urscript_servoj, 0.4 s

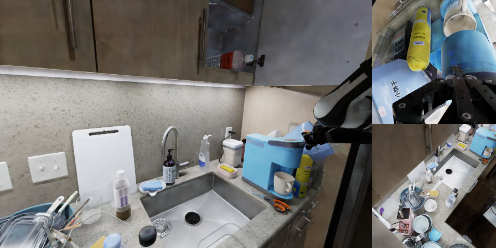R joints -42 -1 12 -142 8 174 -8, 514 -313 315, 46 -27 -84, 48 88 -2, 0. Camera 165 462 540, 89 -41 -21, -41 -91 3
servoj([-0.7351, -0.0140, 0.2047, -2.4771, 0.1466, 3.0376, -0.1477])
rq_move(255)

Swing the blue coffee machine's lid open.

servoj([-0.7282, -0.1058, 0.2177, -2.4220, 0.1469, 2.9394, -0.1011])
